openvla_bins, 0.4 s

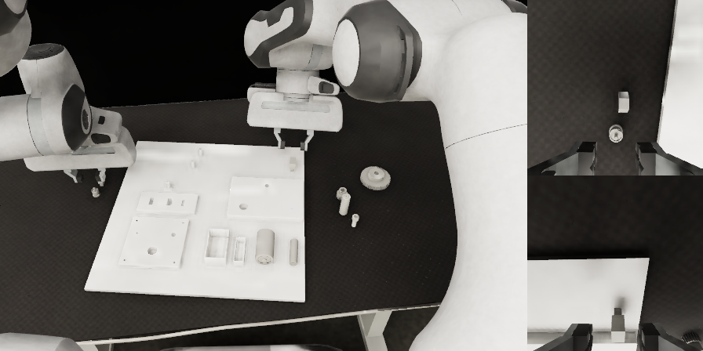R 63 -67 996, -6 97 23, 100 7 -4, 34. L -347 1 919, -1 69 72, 100 -5 6, 28. Camera 726, 0 -69 -73

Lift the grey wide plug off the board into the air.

128 130 128 128 128 128 110 128 128 128 128 128 128 97
